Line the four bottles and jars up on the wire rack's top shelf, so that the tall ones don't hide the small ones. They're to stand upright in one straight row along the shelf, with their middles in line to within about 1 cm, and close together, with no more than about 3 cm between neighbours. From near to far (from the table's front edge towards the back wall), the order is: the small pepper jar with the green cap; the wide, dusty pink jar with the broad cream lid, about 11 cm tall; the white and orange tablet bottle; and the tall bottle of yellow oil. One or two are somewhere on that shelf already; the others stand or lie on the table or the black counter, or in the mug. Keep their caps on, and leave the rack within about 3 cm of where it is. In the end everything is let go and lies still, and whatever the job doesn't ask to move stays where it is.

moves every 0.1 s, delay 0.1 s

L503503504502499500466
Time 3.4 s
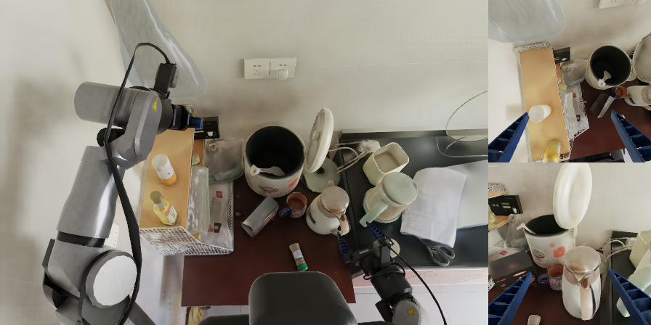C562 R585750319469528591595502532101e582733195 L457662364510584554599498485101e440622266

L505506508505499501466
L507512511509498502481
L510516513512496501500
L509522505512495502500
L506525499513493503500
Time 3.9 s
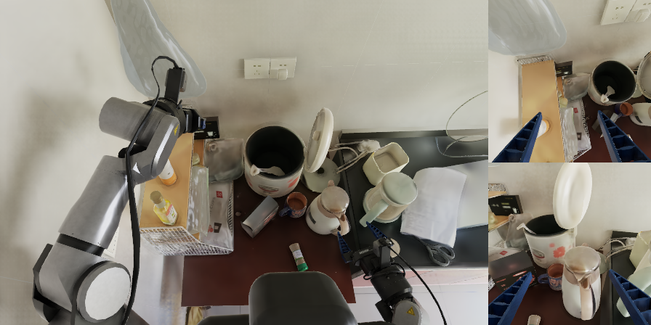C562 R585750319469528591595502532101e582733195 L461669370505573568600501492068e440618259

L496526478509491502500
L487525459504490501500e509482458
L478518446500490500500e498487453
L475514438496492500500
L473511437494492499500
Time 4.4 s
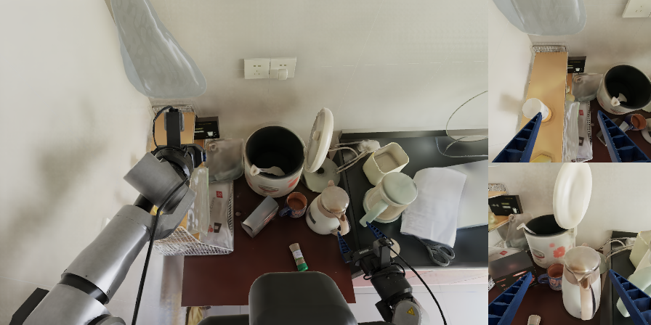C562 R585750319469528591595502532101e582733195 L456680352492569572600502509068e442612242

L473510438493491498500
L475512446494492497500
L478514454495493497500
L481518466496494498500e502502474
L484520476497496498500e509499483
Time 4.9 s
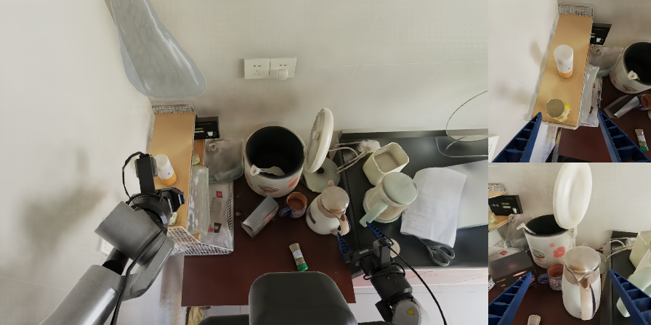C562 R585750319469528591595502532101e582733195 L442689322485577562597500523068e436613221

L487517489498497500500
L493514499
L497508501
L499503499
hold
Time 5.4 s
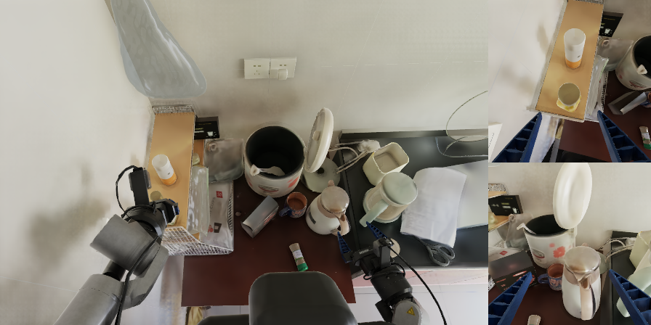C562 R585750319469528591595502532101e582733195 L439694320484578560597500526068e438612220

hold
L498505502499501500500
L498510504499502499500
L496519510499503499500
L495526513499504500500
L494529513e517495530
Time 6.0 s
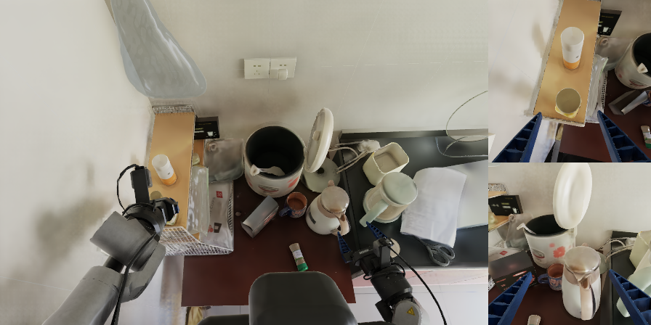C562 R585750319469528591595502532101e582733195 L438699323487579560598500522068e439611224

L495527513
L495521510
L496515508
L498508506
L498504503
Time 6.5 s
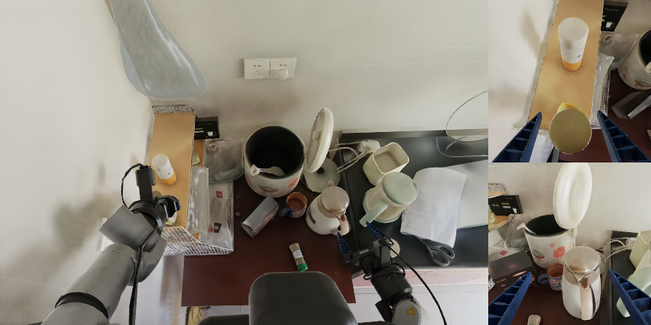C562 R585750319469528591595502532101e582733195 L436710329487579559598500521068e446610237

L499501502
Le505499501
hold
hold
hold
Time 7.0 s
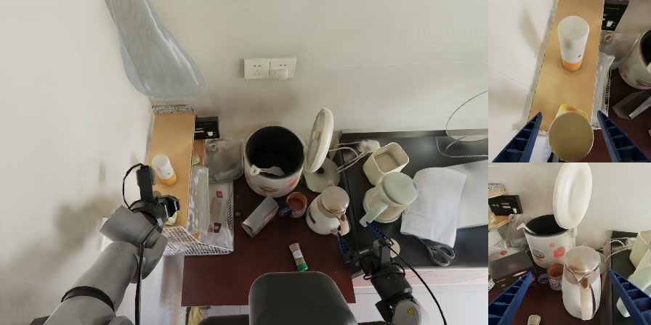C562 R585750319469528591595502532101e582733195 L436711329487579560598500521068e448610239

hold
hold
L500500500500500500460
L500500500500500500460
L500500500500500500460
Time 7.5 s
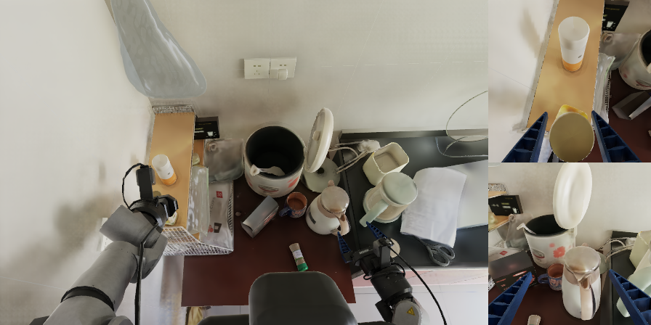C562 R585750319469528591595502532101e582733195 L436711329487579560598500521035e448610239

L500500500500500500465
L500500500500500500472
L500500500500500500472
L500500500500500500472
L500493500
L500485499
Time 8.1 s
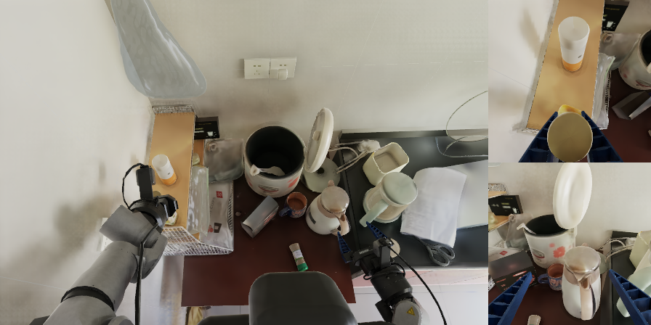C562 R585750319469528591595502532101e582733195 L435710328486580558598501522029e446610238

L506472506502501498490
L510463511503501497490
L519471537506500493490
L525483559508499489490
L525495565507498488490
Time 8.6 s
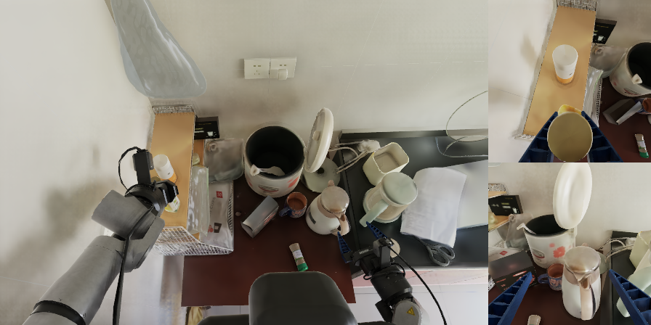C562 R585750319469528591595502532101e582733195 L440699338492578563597493522029e439612238

L525499565507498489490e506512551
L521499567506497491490
L515499567505497492490
L494500556500495499490
L475501544495493507490
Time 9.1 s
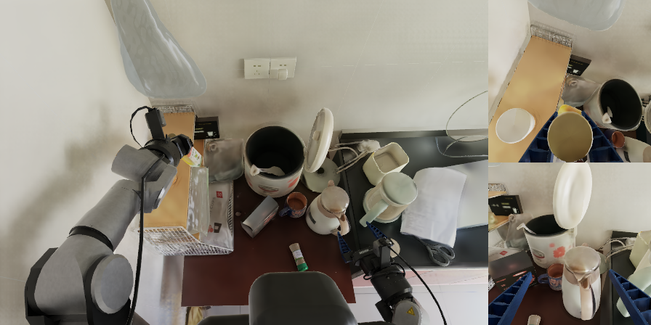C562 R585750319469528591595502532101e582733195 L447698374498572569593477527029e440621265

L462502526492492512490
L456503511490493515490
L468513504493495511490
L485521504498497505490
L494521501
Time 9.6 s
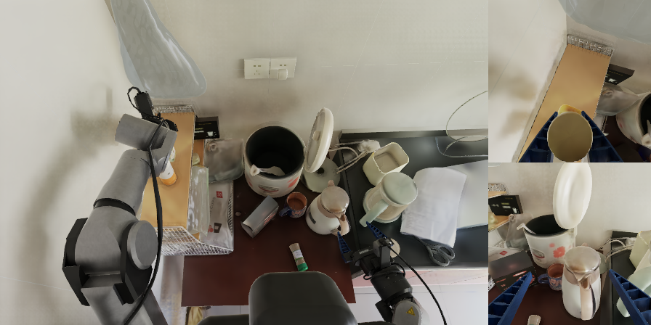C562 R585750319469528591595502532101e582733195 L430704381477578557592499539029e444630278

L498516500e493506504
L500506501e492504502
L502500501
L501498501
L501498501
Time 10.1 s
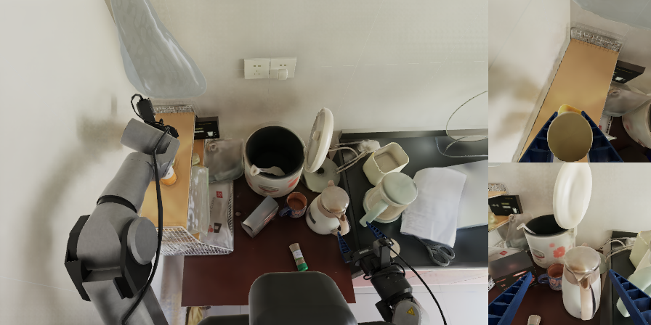C562 R585750319469528591595502532101e582733195 L430708381476579557592500539029e443632279

L501497501
L500497502
L500497502
L500498501
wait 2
L500502499
L500504499499501500490
L499504499
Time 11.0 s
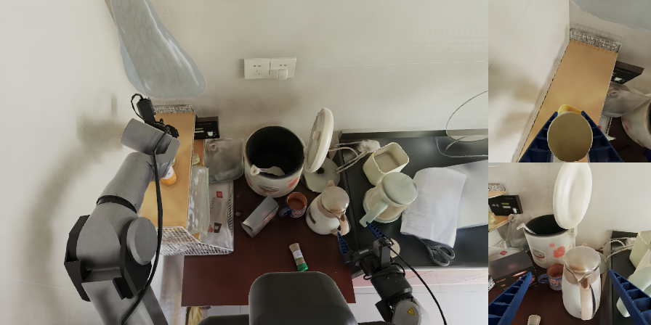C562 R585750319469528591595502532101e582733195 L430709381476579557592500539029e443632279

L499504499
L499505499
L499506499
L499506500
L500507500e494504502
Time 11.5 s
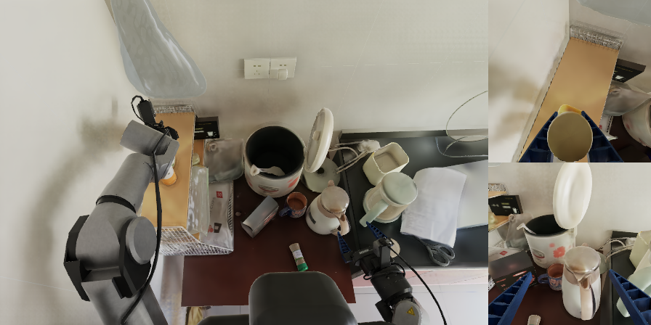C562 R585750319469528591595502532101e582733195 L429710381477579557592500538029e442633279

L500507499e494504502
L501507499
L501507499
L500500500500500500490
L500500500
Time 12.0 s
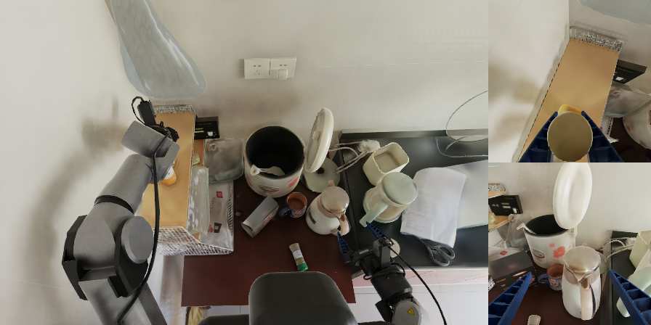C562 R585750319469528591595502532101e582733195 L429711381476578558592500538029e441633280

hold
hold
hold
R508506499499500499500 L501501500500500500530
R517511498498499498500 L500501500500500500530
R534520494495499497500e531489500 L501493498500500500523
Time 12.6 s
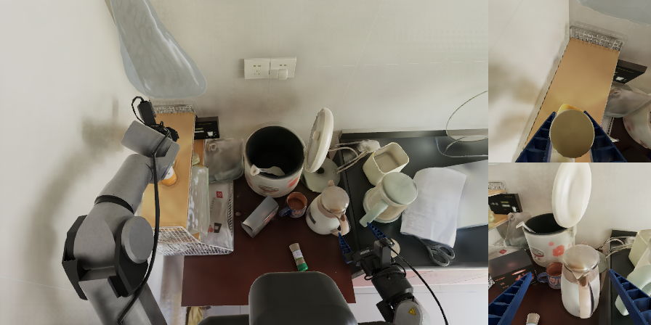C562 R587752319469529590595501533101e584732195 L429711381476578558592500538043e441633279

R546526492493499496500e537487502 L501485496500500500505
R559529484490500495500 L503470494
R565525481489502496500 L504460492
R562520481489504496500 L510449487
R554516482489504496500 L516444481502500499500
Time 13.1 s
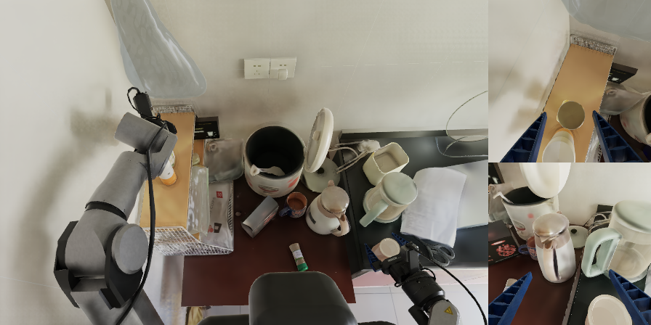C562 R617765312472546584595500532101e600726197 L431695377476578557592500539057e440628273

R540520489492503498500 L521442478503501499500
R529526494494503499500 L522444475e498482473
R513523501497502500500 L522446475502502500500e499485475
R503518505 L521447478504502500500
R500509504 L518453480504502501500
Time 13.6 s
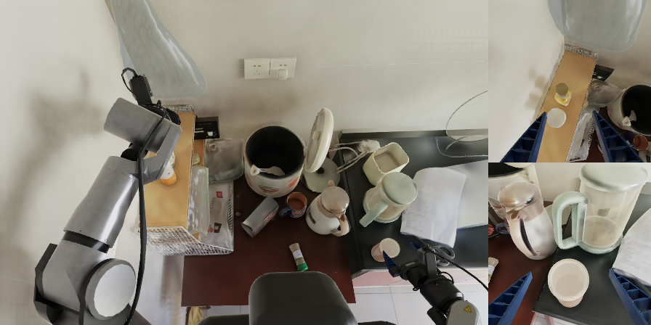C562 R629776309477555580596500528101e606724201 L442666365477576561593499537057e441619261

R499503502 L516458482504502502500
L513467485503501502500
L511472488503501502500
L507480491502501502500
L506485493502501501500
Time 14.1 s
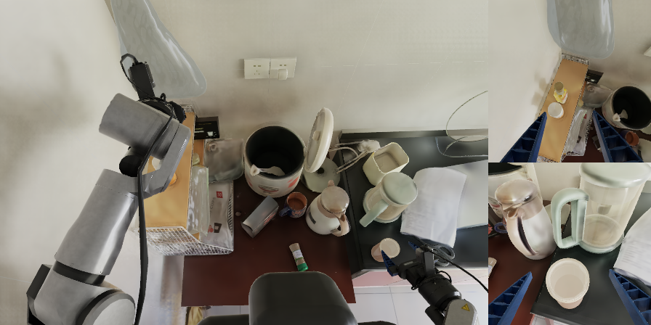C562 R629777309477555580596500528101e606725202 L447650358476572565594499535057e444614254

L503493496
L501499499
L500502500
hold
L500502499
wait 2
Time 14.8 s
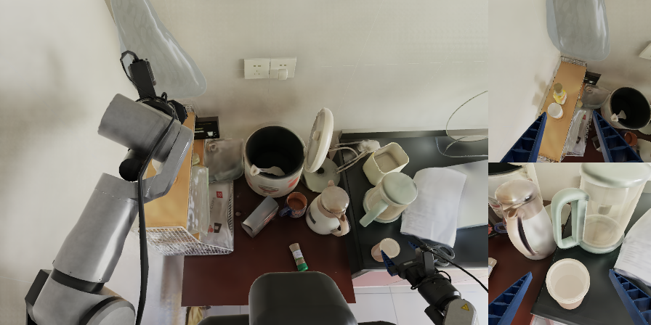C562 R629777310477554581596500528101e605726202 L449647357476571567594499534057e445614252

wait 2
R499506501
R497513503
R495523506
R494530509499500500500
R495529509
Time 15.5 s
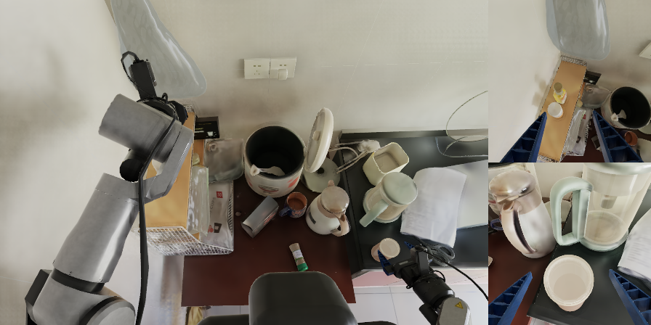C562 R628786312477555580596500528101e604728205 L449647357476571567594499534057e445614252

R496524509
R498518507
R498513506
R500506503
hold
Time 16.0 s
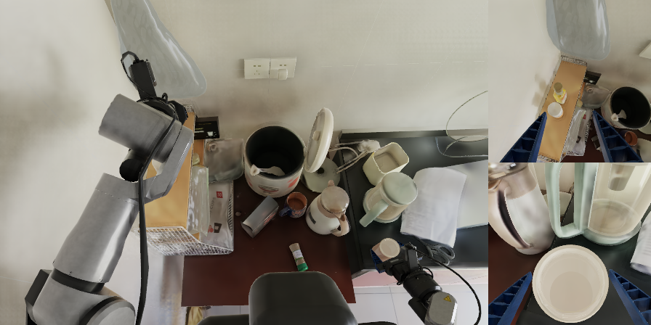C562 R626794314477555580596500528101e603732211 L449647357476571567594499534057e445614252

hold
hold
R500499500501500500460
R500499500501500500460
R501500500500500500460
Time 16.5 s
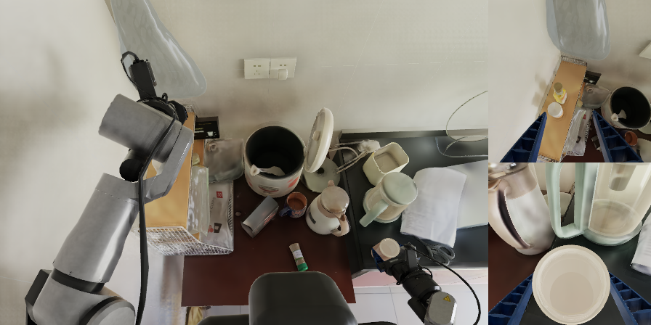C562 R626794315477555580596500528068e602732211 L449647357476571567594499534057e445614252

R501499500500500500460
R500500500500500500460
R500500500500500500460
R500500500500500500460
R500490500
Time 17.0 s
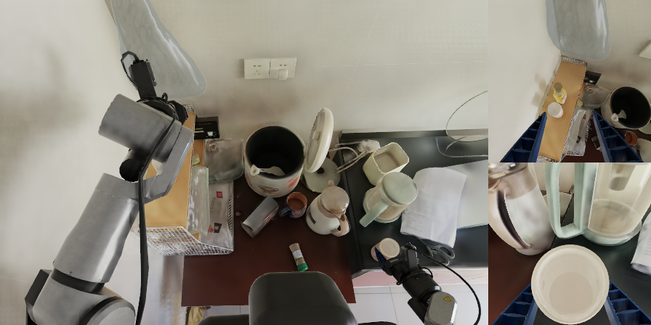C562 R626794315477555580596500528063e603731210 L449647357476571567594499534057e445614252

R500481499
R493466500500497500490
R485457499499494502490
R469451502498489504490
R458450504496486507490
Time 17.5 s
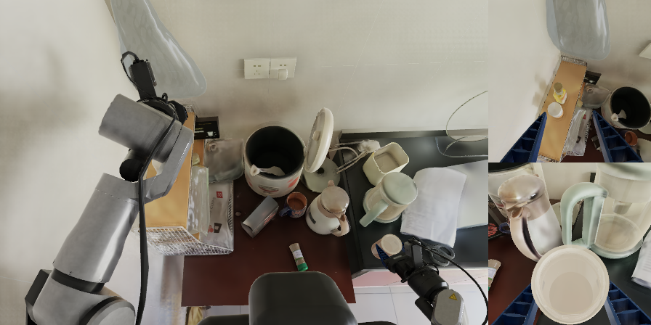C562 R619777315468555577593506535063e608726207 L449647357476571567594499534057e445614252

R451449506496484508490
R451450506497484507490
R450450507497484508490
R449449509497484508490
R448450509497484508490
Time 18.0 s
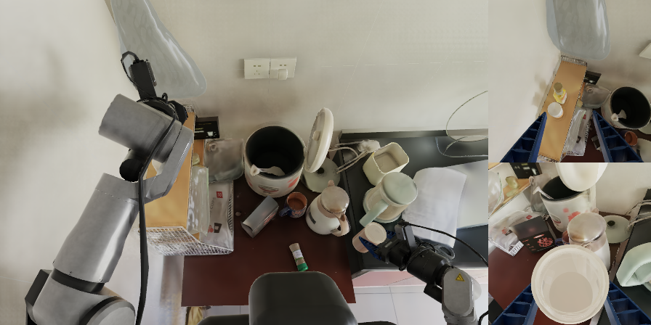C562 R593751317439553559578525558063e619717214 L449647357476571567594499534057e445614252

R447451507497484508490
R446452507498484508490
R445453508498485507490
R443455508499486506490e514480541
R442456508500487505490e511479543
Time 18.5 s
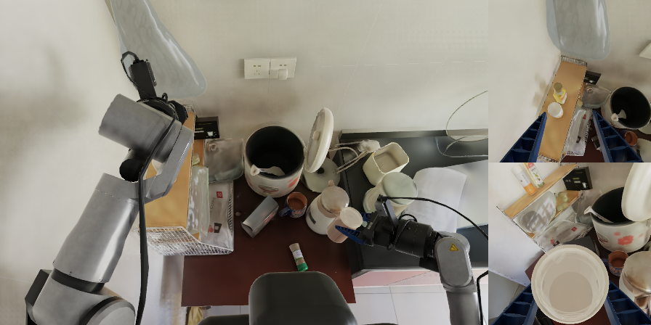C562 R564727320419545537555538574063e626711233 L449647357476571567594499534057e445614252

R441461507499488503490
R439461507501489503490
R436462507503491502490
R436465507503492500490
R434468506504493499490
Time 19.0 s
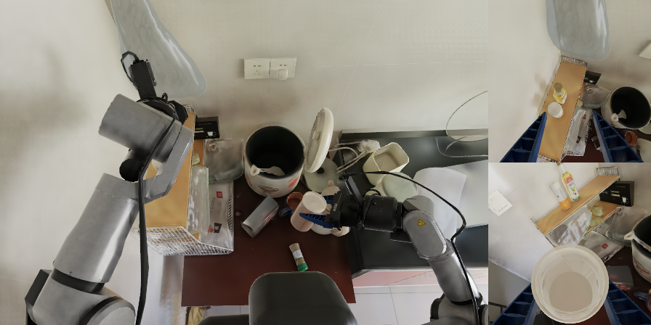C562 R533709324412542523541542581063e624702257 L449647357476571567594499534057e445614252

R433470507505495498490
R431474505507497497490
R430475505508498496490
R428479503508499494490
R428481504509500493490
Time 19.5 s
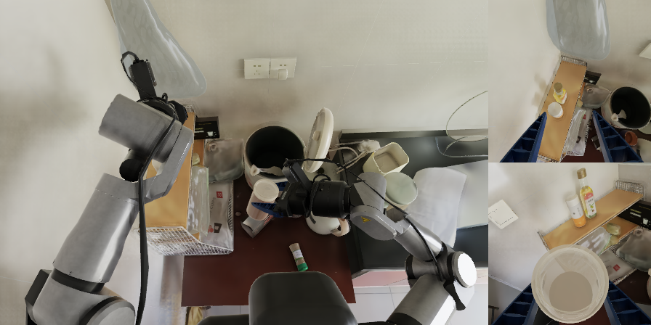C562 R499697328415546526543531585063e608694282 L449647357476571567594499534057e445614252

R428485504510501492490
R428487505510502492490
R427492505509501493490e424484529
R427496507508502493490e422485519
R428505508507502493490
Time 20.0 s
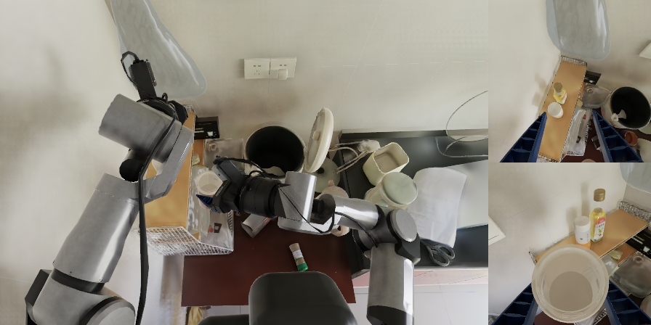C562 R463694333424553538551511585063e575685299 L449647357476571567594499534057e445614252

R430511509507502493490
R441528512505502495490
R450539514504500497490
R466548515
R475547513
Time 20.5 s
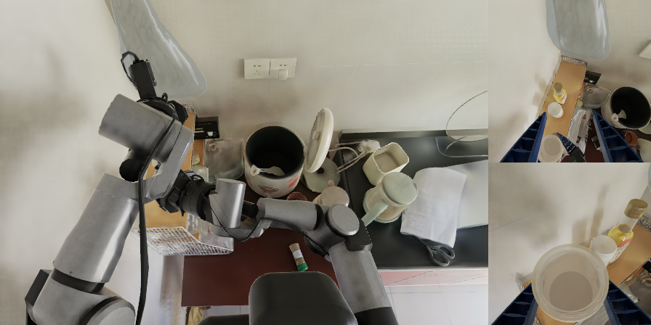C562 R434708339429554545553499585063e547685298 L449647357476571567594499534057e445614252

R483542511
R487536509
R491526506
R495520503e496497499
R497509501e499494501
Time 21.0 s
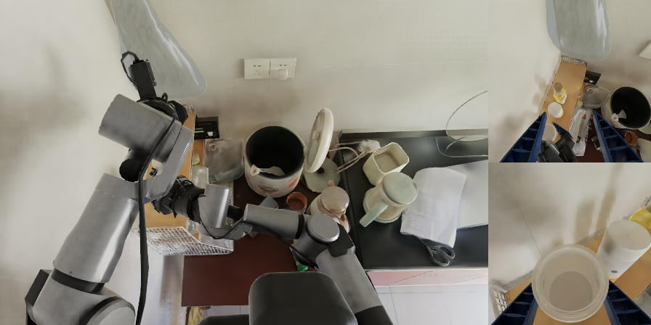C562 R428724343429555544553501585063e541691295 L449647357476571567594499534057e445614252

R501501502
hold
hold
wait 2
R499501501500501500490
R499504502
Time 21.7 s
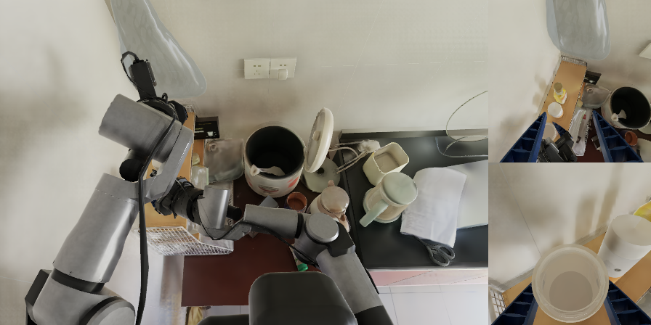C562 R428725344429555545553499585063e540689295 L449647357476571567594499534057e445614252

R499504501
R500505501
R499506501e501492502
R500507501e501491502
R501504502
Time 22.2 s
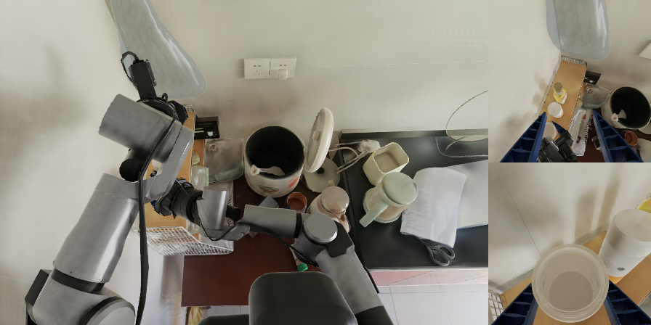C562 R428727344429555545553500585063e540689295 L449647357476571567594499534057e445614252

R501505501
R500506501
R500507500
R500507500e500495501
R500500500
